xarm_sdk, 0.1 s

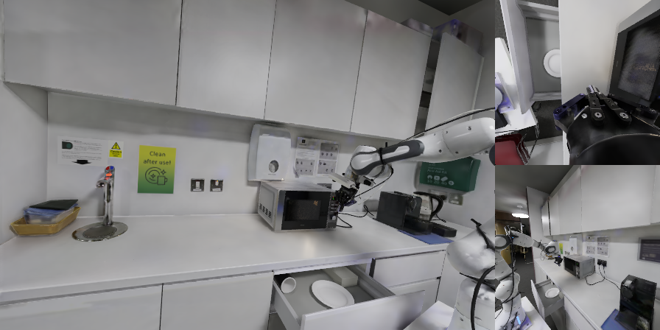R 502 28 206, 22 8 -97, 97 -15 20, 1. Camera -119 958 480, 86 -50 -9, -49 -87 10
arm.set_servo_cartesian([502.5, 27.8, 206.1, 168.1, -6.2, 82.3])
arm.set_gripper_position(6)

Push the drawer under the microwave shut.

arm.set_servo_cartesian([428.3, 64.7, 162.4, 173.8, -5.1, 80.2])
arm.set_gripper_position(3)
